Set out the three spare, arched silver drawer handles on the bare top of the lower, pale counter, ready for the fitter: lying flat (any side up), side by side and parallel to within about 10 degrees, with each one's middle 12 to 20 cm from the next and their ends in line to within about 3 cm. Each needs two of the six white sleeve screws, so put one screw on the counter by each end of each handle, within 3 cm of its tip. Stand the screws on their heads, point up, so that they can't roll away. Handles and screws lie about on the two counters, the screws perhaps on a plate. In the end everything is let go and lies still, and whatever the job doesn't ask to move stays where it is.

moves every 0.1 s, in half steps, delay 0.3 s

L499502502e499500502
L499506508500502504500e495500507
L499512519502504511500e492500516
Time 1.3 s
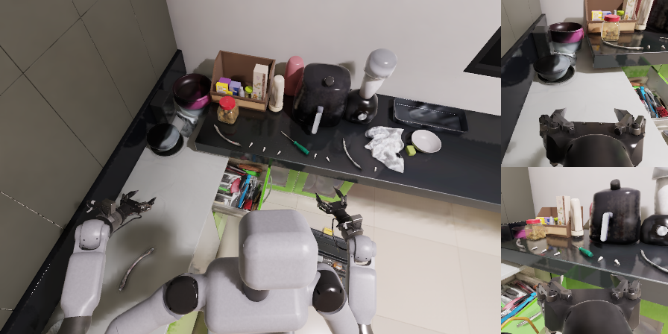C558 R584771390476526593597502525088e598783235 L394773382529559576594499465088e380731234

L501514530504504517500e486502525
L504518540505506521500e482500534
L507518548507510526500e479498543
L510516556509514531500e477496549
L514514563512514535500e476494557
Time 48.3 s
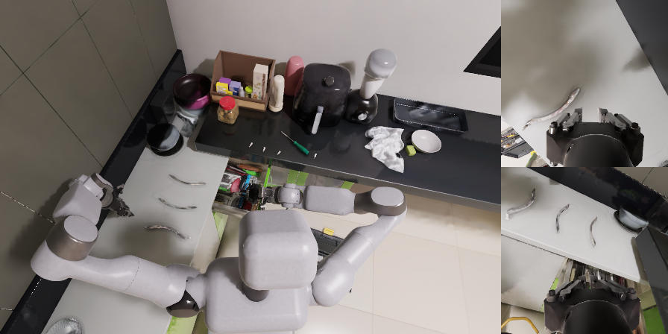C558 R482796391428561534515466593006e617715345 L377785365515598514435499576027e398656290

R375524475477506521494e426604540
R376526477477508521494
R406542483480506518494
R440562489483504515494
R476566501488504508494e478568491
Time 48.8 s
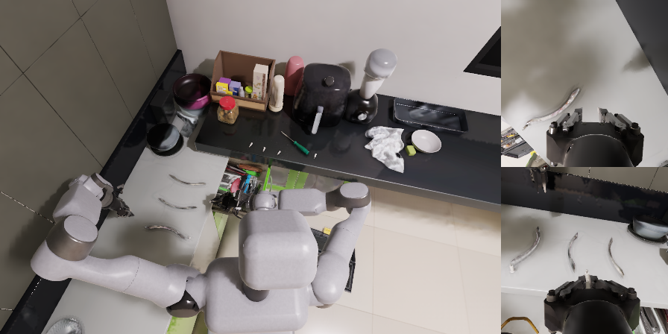C558 R448800383418551527525489596006e600733356 L377785365515598514435499576027e398656290

R493558502491502505494e492554486
R500538506
R500526504
R499512502501500498514
R500506500501500498511
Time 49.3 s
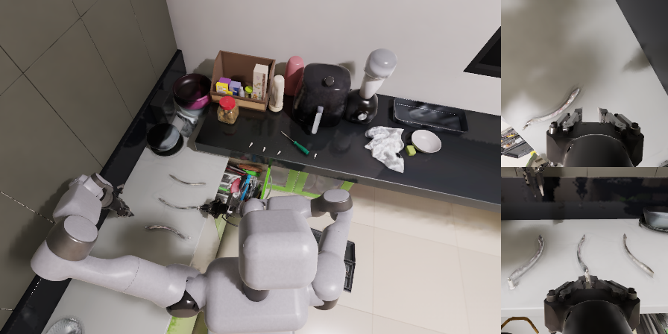C558 R441811382414546524527500596006e592747357 L377785365515598514435499576027e398656290

R500504500500500500508
hold
R500504500
R500504500
hold
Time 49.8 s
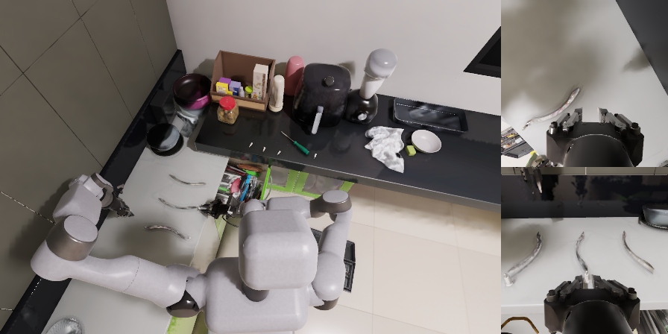C558 R441813382414546524527500596016e592748357 L377785365515598514435499576027e398656290

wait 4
R514478497503500497505
R528454494507500492505
R559436508518496486506
R582434521527492480500
R604450541534490473500e576430472
R609462545538488470500e572436464
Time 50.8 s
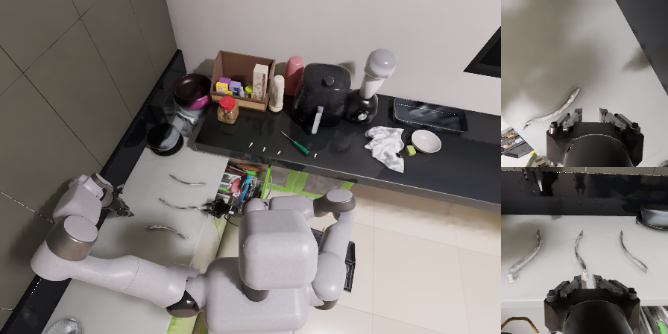C558 R447808382417550526526493596021e598742356 L377785365515598514435499576027e398656290

R615464551536490469500
R616466550535488466500
R616466550534488462500
R615468551533488459500
R614466549532488457496
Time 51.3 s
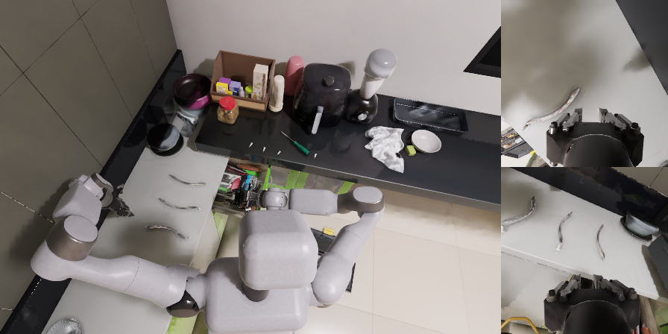C558 R474800393429561535511460591023e612725349 L377785365515598514435499576027e398656290

R618470550531488454500
R618468548528486451495e520440465
R620468551526488450500e515446467
R616466550523488451500
R618470548520486448500
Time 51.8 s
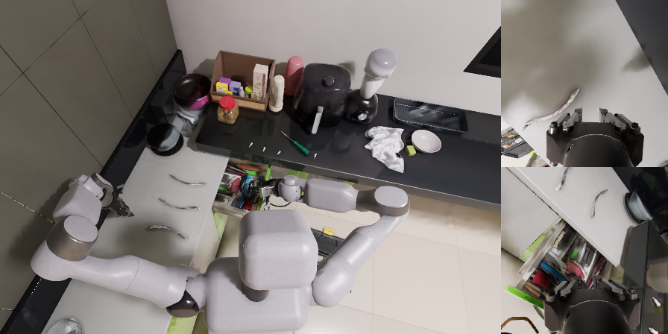C558 R510794408455575549474437573019e621704339 L377785365515598514435499576027e398656290

R621468552516486448500
R620468551514486448500
R621466552512486447500e498468484
R620468549510484448500e500478485
R620468549506484451500
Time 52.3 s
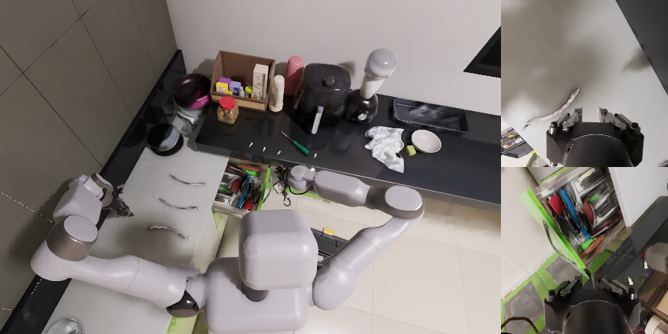C558 R542787421486580558436448557017e622691333 L377785365515598514435499576027e398656290

R623468548503484449500
R613470546501486453500
R602472542501488460500e497490497
R575480529499492470500e503500499
R552486520499496480500
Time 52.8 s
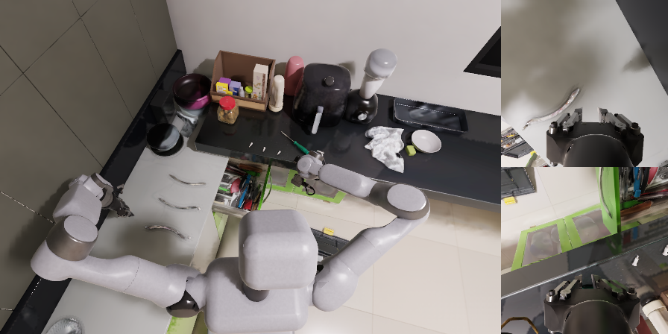C558 R573780433514578561411483542017e620684331 L377785365515598514435499576027e398656290

R522494509499496491500
R507498503
hold
hold
hold
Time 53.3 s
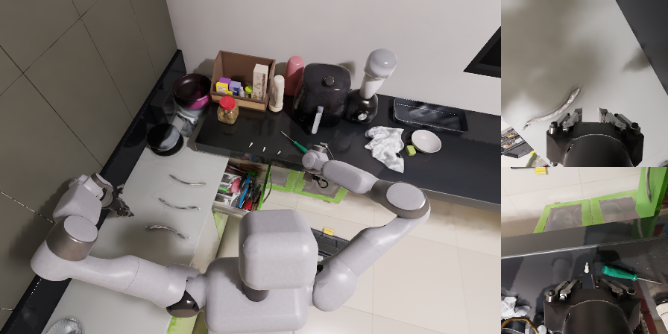C558 R585777437524575562408498538017e619683331 L377785365515598514435499576027e398656290

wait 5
R505518515
R510538530
R514548529
R512546524
R508534514
R504524506
R501512503500502500482
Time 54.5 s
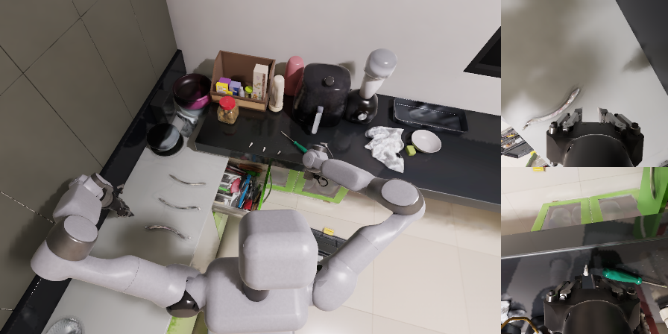C558 R587784443523575562407497538017e618685334 L377785365515598514435499576027e398656290

R500506500500502500482
R498502499500500500491
R498502499500500500495
R498502499500500500495
R499502497500500500495
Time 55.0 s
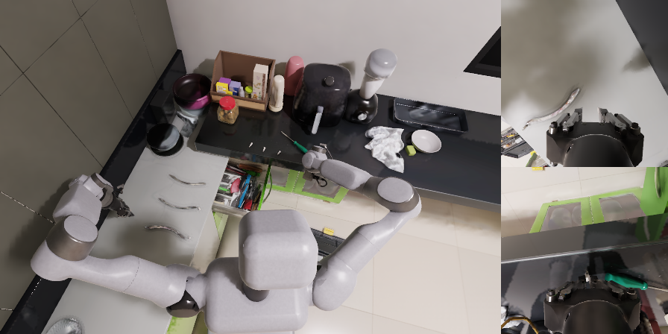C558 R587787444524575562408497538006e617686336 L377785365515598514435499576027e398656290

R499502497
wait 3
R498476495500502504495
R495450491501504509495
R455442489501508524495
R414454484502510539495
R385482481501512548494e516528498
R374504483497514551494e513542511
R371522479493516551494
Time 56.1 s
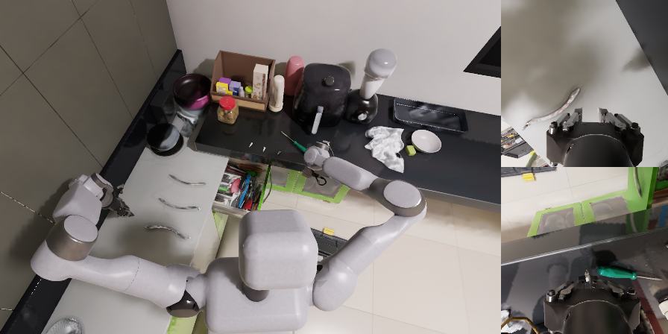C558 R578779440514578561412482544006e619687333 L377785365515598514435499576027e398656290

R371520479493518551494
R371520479490518552494
R371522479488520553494e495558528
R374524483484522552494e491568533
R372526480480522552494
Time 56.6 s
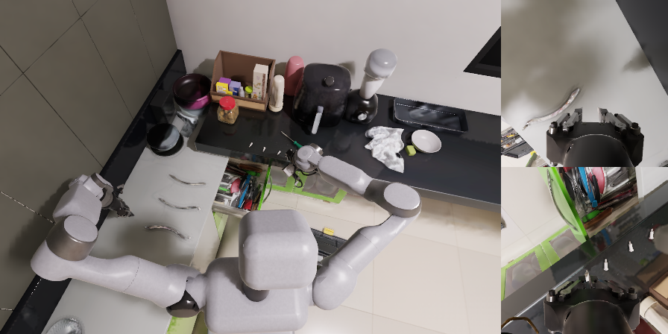C558 R544783435485581556438448559006e620696337 L377785365515598514435499576027e398656290

R374524483478522551494
R376524482477522549494
R376526482473522547494
R377526480469522546494e465584534
R379526481469520541494e459586533
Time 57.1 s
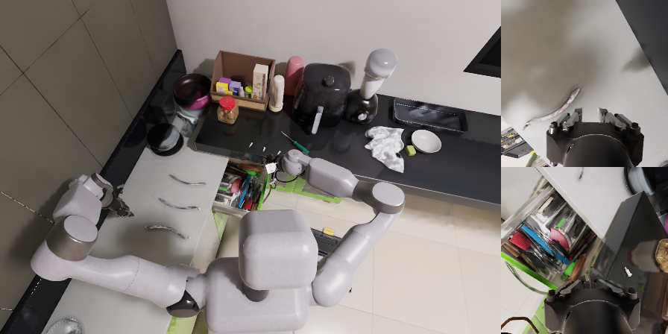C558 R513789429460578548476441577006e617710345 L377785365515598514435499576027e398656290

R379528481469518540494
R377526480468516537494
R380526477469514535494
R380526477471512531494
R380530477469512529494
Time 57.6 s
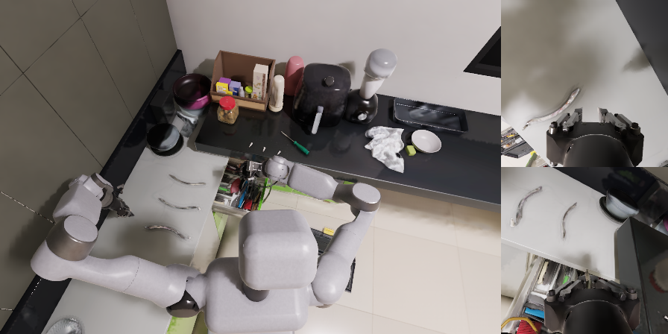C558 R479795422437570535511463592006e606730353 L377785365515598514435499576027e398656290

R409544486473510524494
R441562492477508521494
R481564505485506511494
R497552507491504505494e489520496
R505532510
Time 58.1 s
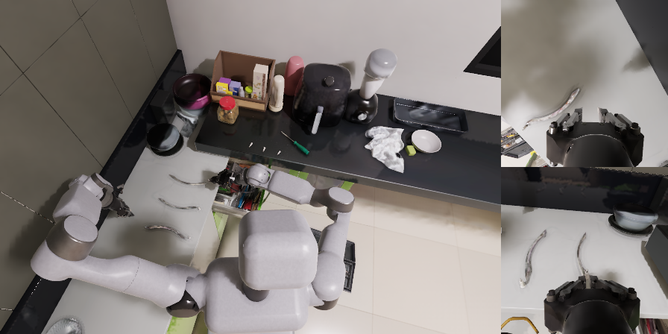C558 R449805414422558523526496597006e590749357 L377785365515598514435499576027e398656290

R502524505
R502510505502500501514
R502504505502500501511
R503502503500500500508
R503502503
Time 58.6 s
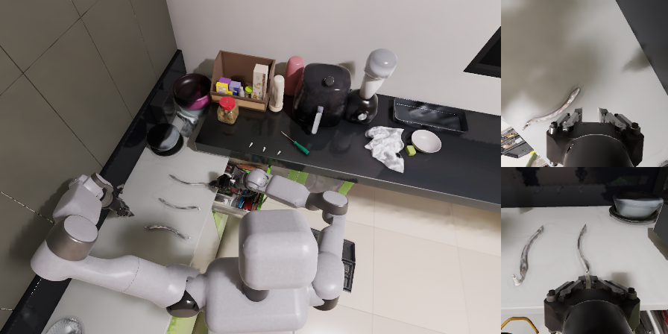C558 R448813414420556522527500596008e588754357 L377785365515598514435499576027e398656290

R502500505
R502500505
hold
hold
hold
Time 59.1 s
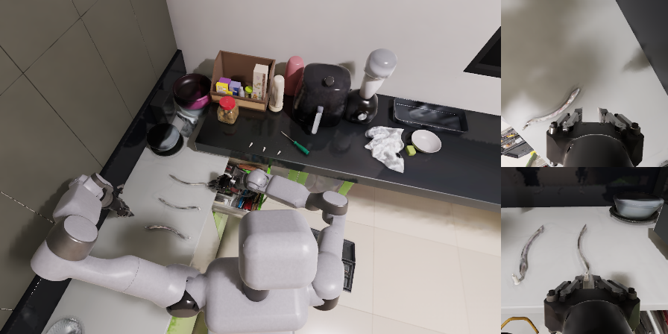C558 R448813414420556522527500596016e588754356 L377785365515598514435499576027e398656290

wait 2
R511480498 L525500512500488494500
R521460495 L551502522503474488500
R541440477500500500508 L587506536505462483500
R555434459500500500508 L611508546505452476500
R570448437502500501505 L625506549504448474500
R574460421 L627506548504448474500
R578472410500500500500 L631506549502450473500
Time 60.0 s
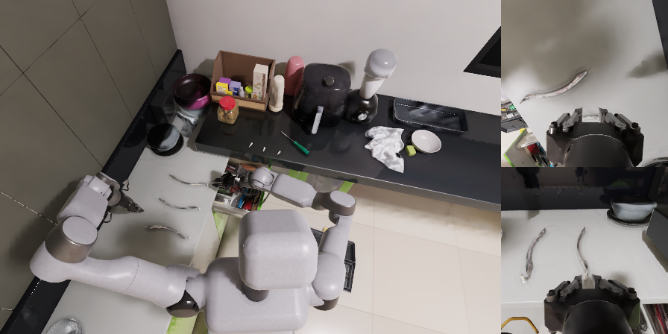C558 R456806413421557523528500596020e596750354 L388785371521596521419505558027e398657289

R578472410 L634506548501450470500
R578472410 L632506547498452471496e518492541
R579472413499500502500 L633506544496454471500e528486556
R578470415 L627508543493456474493
R579470413498500499500 L630508542492458471495
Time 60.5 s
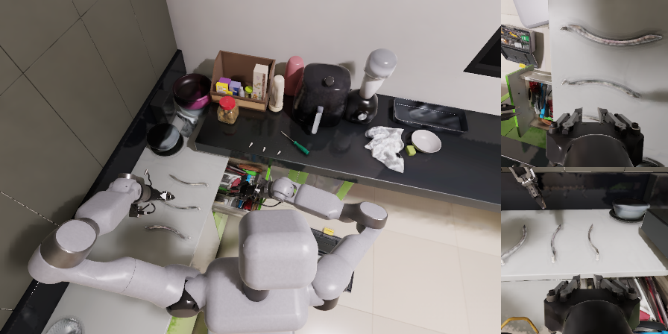C558 R480797393422557524529499596023e621743336 L423786388530587539405530507027e396659292

R569474422 L630504547491458469495
R560476429 L630504547489456468500
R542484448500500500500 L627502548486454469500
R527490463 L626502545485454466500
R510494480 L622498545485456466500
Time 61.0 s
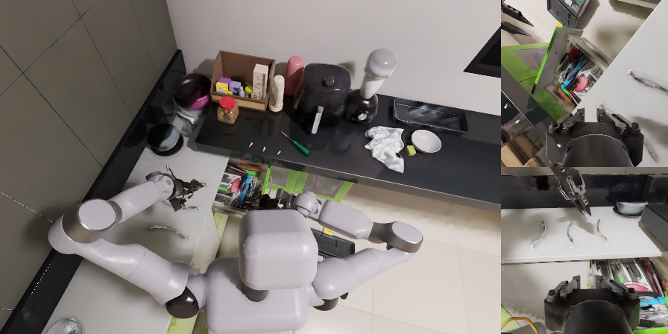C558 R500790374422557525530500595023e637734316 L454786402535581548424554464019e402659307

R503498493 L615498547483456466500
R500500496 L608496547483458466500
L603494544483458466500
L598492545482456465500
R497500497 L597492544480456464500
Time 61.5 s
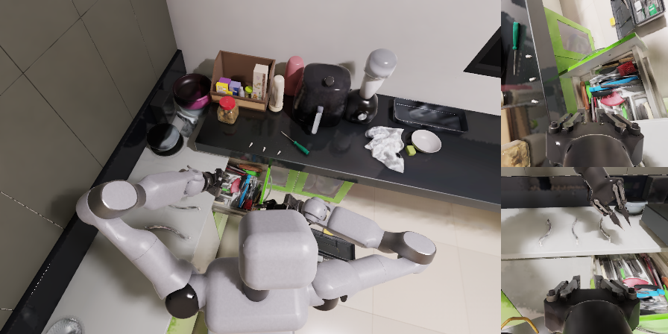C558 R504789370422557525531500595023e641730307 L483786413537577552468563430019e409665325

L590492544480458462500
L586492544480458462500
L582492543479456462500
L582490543479456462500
L578490541479458462500
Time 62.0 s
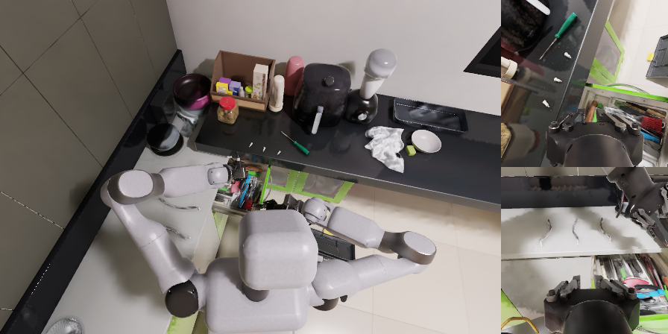C558 R504789370422557525530500595023e641730307 L504785423540574554516553416019e414674338

L576490541479458462500
L573492539478458463500
L573490537478458463500
L560490532484468470500
L544494524489478479500
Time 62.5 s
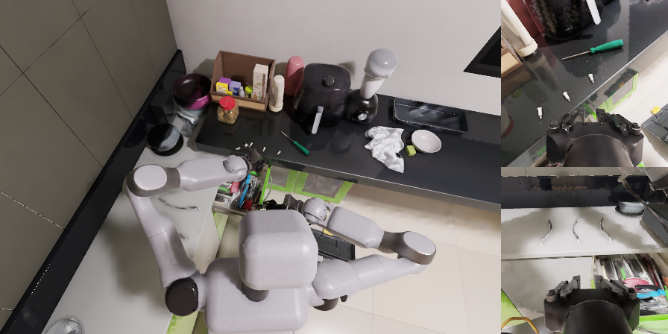C558 R503789370422557525530500595023e641730307 L525783434542571556567518428019e421687350

L521498512495488490500
L509498504
hold
hold
hold
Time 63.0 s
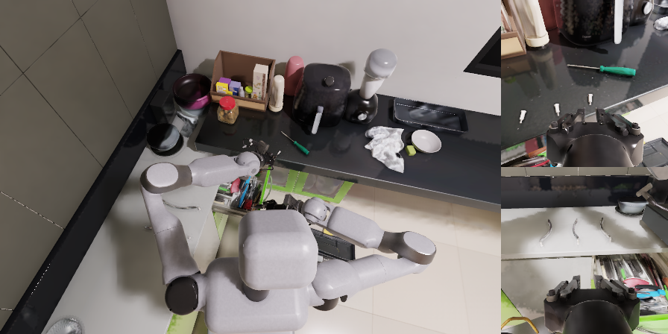C558 R503789370422557525530500595023e641730307 L534781439543569558580500440019e427694356

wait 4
L512510513
L522518526
L527526534
L527528541500502500500
L516528530e519538516
L505526519e506538511
L503520508
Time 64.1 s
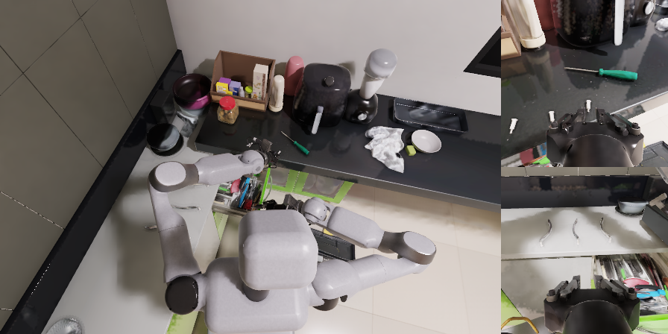C558 R503789370422557525530500595023e641730307 L541785445544569558580499439019e432698358

L502516505
L501508503499500502481
L500504500499500502481
L499504497500500500491e496508500
L498504499500500500495e496508500
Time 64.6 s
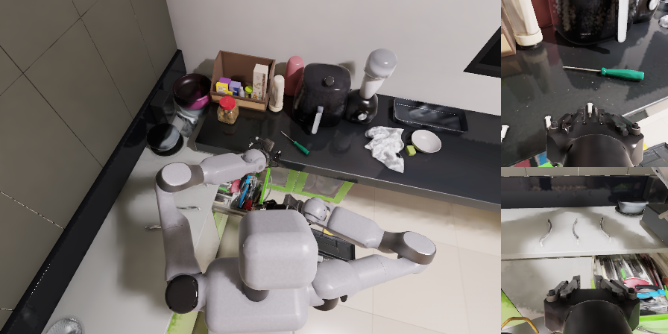C558 R503789370422557525530500595023e641730307 L542789448544569558580500440014e435703360

L499504497498500499495
L499502497499500502495
hold
hold
hold
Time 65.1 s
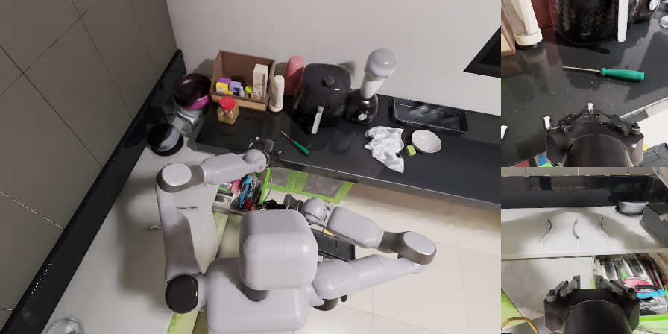C558 R503789370422557525530500595023e641730307 L542789448544569558580500440006e435703360

hold
L496476494503506503495
L493450491505510509495
L458440492517522517495
L428448491524534527495
L394486491526538534495
L388506490527540534495
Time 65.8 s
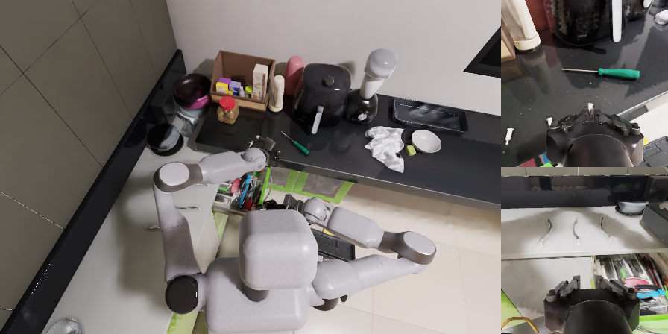C558 R503789370422557525530500595023e641730307 L539782446545569557573509432006e431698358

L382520488527540534495
L385520487527540534495
L388518489527540534495
L390516489527540534495
L390516489527540534495
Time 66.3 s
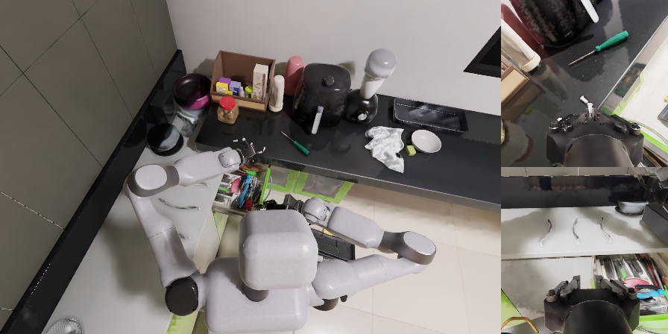C558 R503789370422557525530500595023e641730307 L514783444545568558539543419006e418688349

L392516490528540532495
L394516491528540532495
L394516491527540534495
L396514492530538533495
L393512495530538533495
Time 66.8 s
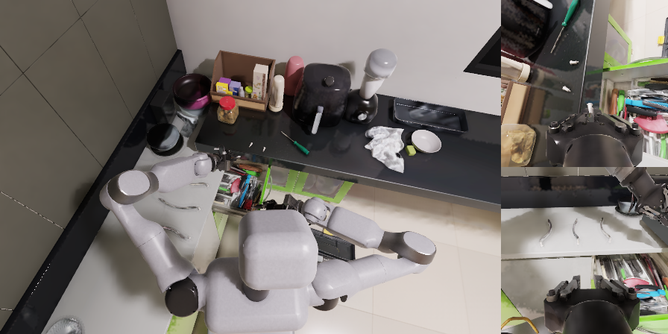C558 R503789370422557525530500595023e641730307 L484788441546567558485570431006e407682338

L391516492528540532495
L392514496530540533495
L390516496530538533495
L393514493530538533495
L391514494530538533495
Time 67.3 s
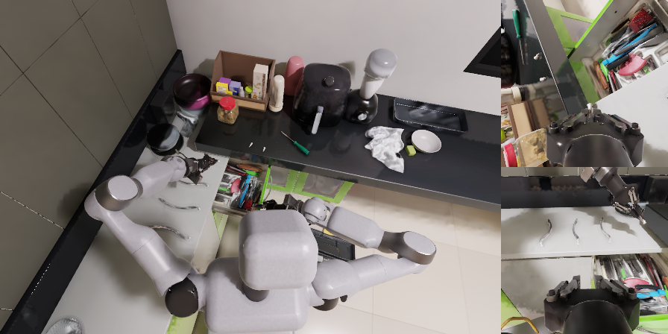C558 R503789370422557525530500595023e641730307 L461792438548566558444574462006e401680332

L389514493530538533495
L386516494530538533495
L384520493530538533495
L380520494530538533495
L376520492530538533495
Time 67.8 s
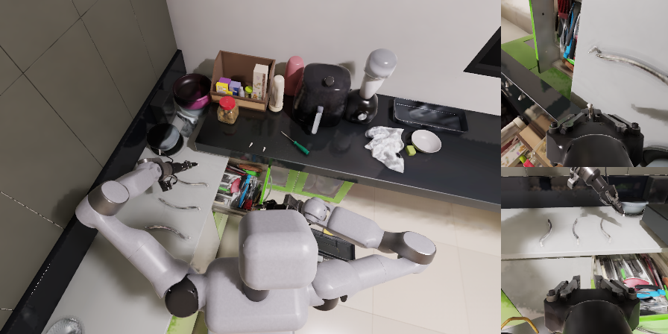C558 R503789370422557525530500595023e641730307 L435796436551564558418556509006e396683328

L374522492530538533495
L374524492530538533495
L400544493527532530495
L424562496524526527495e486568514
L463562496513518516495e489560513
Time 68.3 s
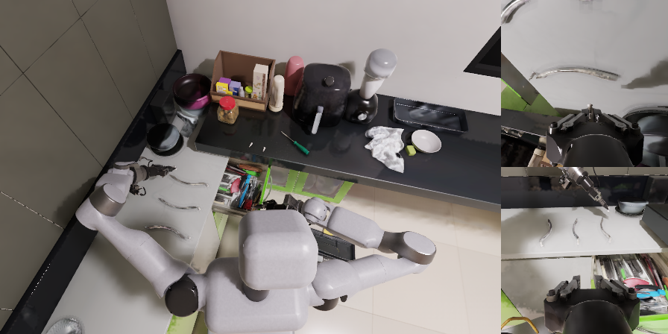C558 R503789370422557525530500595023e641730307 L405801433554563556420518557006e392692329

L484548502508508507495
L498528506505504504495
L499520502
L500506504500500500514
L499500504500500500512
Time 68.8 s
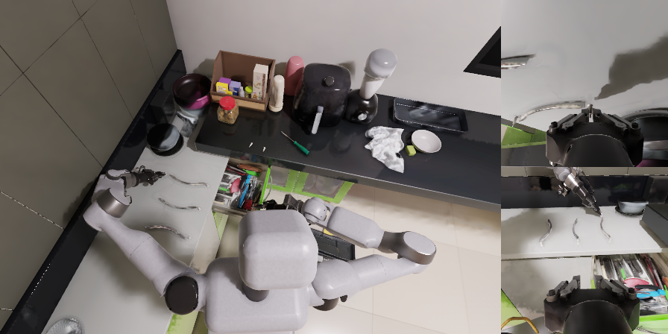C558 R503789370422557525530500595023e641730307 L396814431554563556428500570006e390703332

L498496506500500500508
L499498504
L500498504
L500498504
L499498504
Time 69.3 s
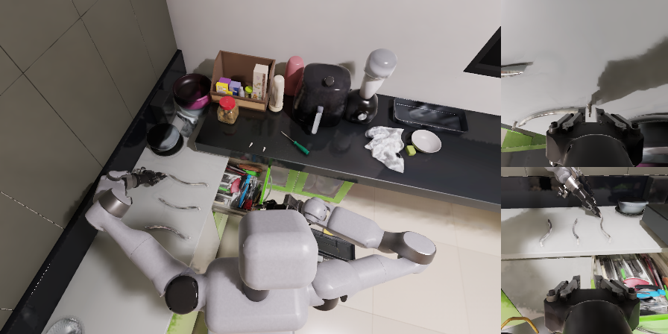C558 R503789370422557525530500595023e641730307 L396815432554563555428500570016e390705333

hold
hold
hold
hold
L492474493497494497505
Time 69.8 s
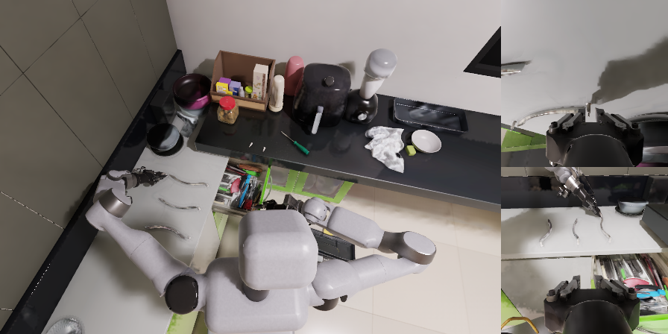C558 R503789370422557525530500595023e641730307 L396814432554563556428500570016e390703332

L485448483494490493505
L510436487486476482506
L542440491476462473500
L580456499474458468500
L598470506473458466500
L608482504471458465500
L609478508472458468500
